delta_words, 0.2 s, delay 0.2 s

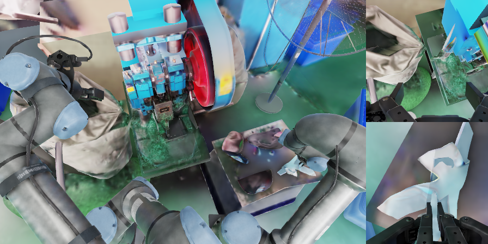R 654 1155 465, 0 100 1, -70 0 72, 9. L -326 590 473, 3 88 48, 100 -3 -1, 88. Camera 1053, 0 84 54, 100 0 0

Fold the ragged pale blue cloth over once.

R down 6 near 3 tipaway 0 close 9 L open 1
